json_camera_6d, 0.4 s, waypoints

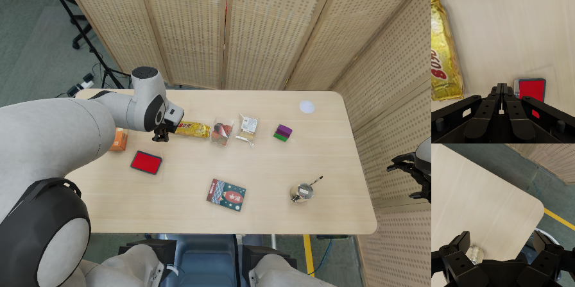R 578 120 631, -1 38 92, 47 82 -34, 85. L -205 -22 826, -4 52 85, -30 81 -51, 1. Camera 887, 1 -38 -93
{"right": {"position": [0.578, 0.120, 0.631], "rotation": [0.884, -0.430, 0.183, 0.468, 0.817, -0.337], "gripper": 0.085}, "left": {"position": [-0.205, -0.022, 0.826], "rotation": [0.953, 0.276, -0.122, -0.299, 0.805, -0.512], "gripper": 0.001}}

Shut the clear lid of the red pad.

{"right": {"position": [0.578, 0.120, 0.631], "rotation": [0.883, -0.432, 0.184, 0.469, 0.817, -0.335], "gripper": 0.085}, "left": {"position": [-0.261, -0.039, 0.839], "rotation": [0.953, 0.281, -0.109, -0.296, 0.804, -0.516], "gripper": 0.000}}
